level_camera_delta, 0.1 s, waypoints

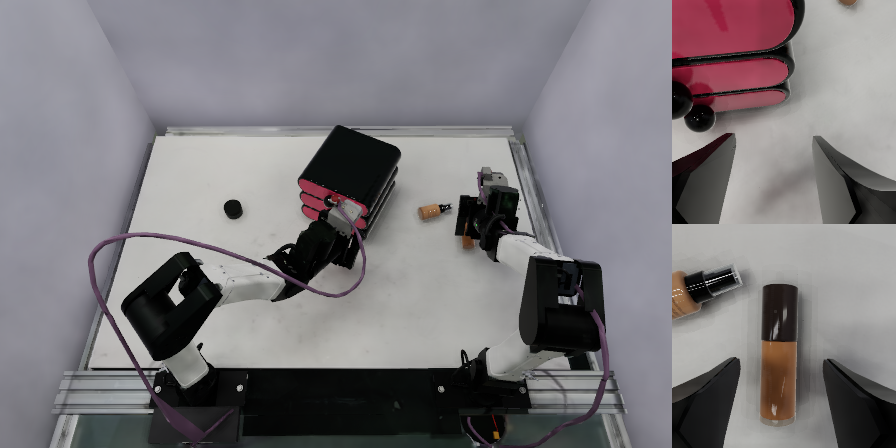R 350 903 544, 6 65 76, 100 -1 -7, 60. L 26 858 473, 54 42 73, 82 -3 -58, 60. Camera 965, 0 86 51, 100 0 0

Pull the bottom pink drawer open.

R500500500499500501501 L466512501509494496501
